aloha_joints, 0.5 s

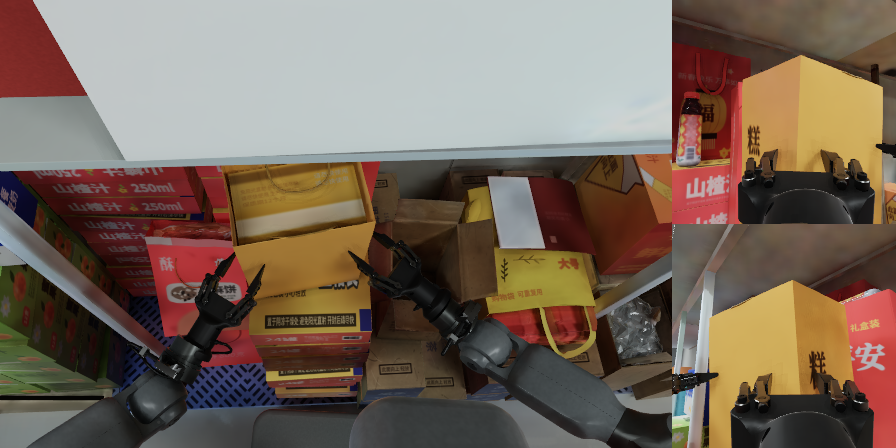R joints -26 28 -38 114 56 31 -4, 471 9 90, 52 81 27, 84 -55 2, 57. L joints 137 -9 -63 -130 -49 -40 -18, 422 216 89, 86 -46 22, -47 -88 -2, 59. Camera 33 57 1077, 43 0 -90, 4 -100 2
[2.392, -0.160, -1.104, -2.261, -0.848, -0.702, -0.320, 0.66, -0.457, 0.484, -0.670, 1.996, 0.972, 0.536, -0.067, 0.64]

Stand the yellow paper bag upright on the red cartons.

[2.342, -0.197, -1.095, -2.238, -0.921, -0.672, -0.185, 0.82, -0.491, 0.497, -0.608, 1.957, 1.028, 0.515, -0.159, 0.81]
